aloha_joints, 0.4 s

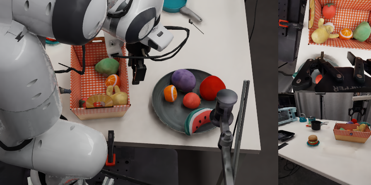R joints -13 1 -12 -148 8 142 47, 378 -164 134, -6 13 -99, 98 20 -4, 70. Camera -388 -197 1107, 58 1 -81, 2 -100 0
[-0.227, 0.009, -0.216, -2.588, 0.140, 2.481, 0.815, 0.80]

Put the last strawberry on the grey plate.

[-0.052, 0.074, -0.028, -2.450, -0.058, 2.155, 1.416, 0.80]
